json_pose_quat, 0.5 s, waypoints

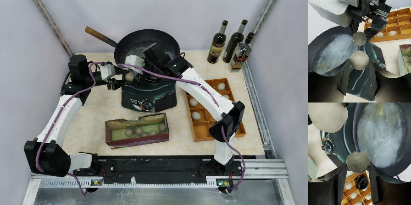R 360 24 280, 49 51 -71, 87 -24 44, 41. L 329 117 312, 28 -95 -13, -92 -22 -33, 40. Camera -154 -25 959, 48 3 -88, 0 -100 -4
{"right": {"position": [0.360, 0.024, 0.280], "rotation": [0.028, -0.686, -0.617, -0.383], "gripper": 0.041}, "left": {"position": [0.329, 0.117, 0.312], "rotation": [0.299, 0.516, -0.548, 0.586], "gripper": 0.040}}

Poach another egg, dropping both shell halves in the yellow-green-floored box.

{"right": {"position": [0.295, 0.029, 0.248], "rotation": [0.011, -0.765, -0.567, -0.305], "gripper": 0.030}, "left": {"position": [0.273, 0.147, 0.283], "rotation": [0.275, 0.577, -0.522, 0.565], "gripper": 0.029}}
